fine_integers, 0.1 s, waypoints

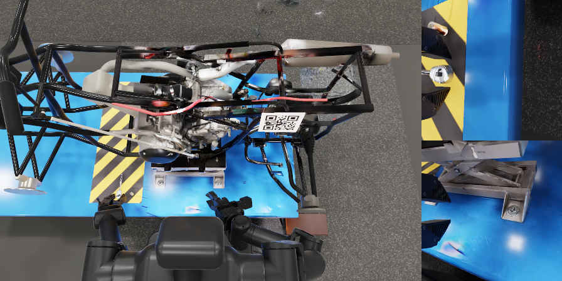R 283 -49 175, 41 39 -82, -86 -14 -49, 27. L 314 446 19, 50 0 -87, 0 100 0, 42. Camera 70 -50 1626, 33 0 -94, 0 -100 0
28342,-4931,17479,-20107,15561,-1163,2677,31391,44571,1892,20,26211,-36,4223

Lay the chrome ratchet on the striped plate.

28334,-4918,17478,-20065,15565,-1124,2836,31363,44644,2557,44,26244,-57,4326
